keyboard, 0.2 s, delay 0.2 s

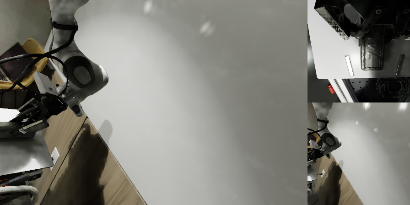R -269 429 441, -40 79 -47, 75 -2 -66, 49. Camera 511, 15 24 96, 85 -53 0

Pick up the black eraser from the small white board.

> f2 x40
